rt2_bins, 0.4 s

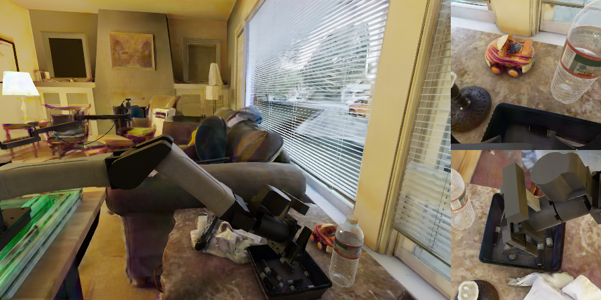R 685 -31 58, 84 14 -53, 17 -99 0, 64. Camera 347 -487 500, 27 93 -26, 96 -27 3

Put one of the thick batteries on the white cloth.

0 124 129 117 129 132 128 36
